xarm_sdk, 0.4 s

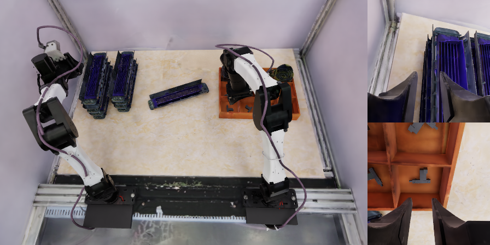R 399 -189 88, -2 -26 -96, -100 -2 2, 27. L 520 489 187, 95 -2 -30, 6 -97 25, 31. Camera -184 -40 956, 48 6 -88, 3 -100 -6
right.set_servo_cartesian([398.5, -189.1, 88.3, 178.7, -15.2, -88.7])
right.set_gripper_position(265)
left.set_servo_cartesian([519.5, 489.0, 187.0, 139.8, -66.7, 41.3])
left.set_gripper_position(297)

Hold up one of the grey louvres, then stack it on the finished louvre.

right.set_servo_cartesian([396.2, -191.6, 57.8, 177.9, -18.0, -88.0])
right.set_gripper_position(255)
left.set_servo_cartesian([516.1, 479.5, 178.0, 139.8, -66.8, 40.5])
left.set_gripper_position(351)
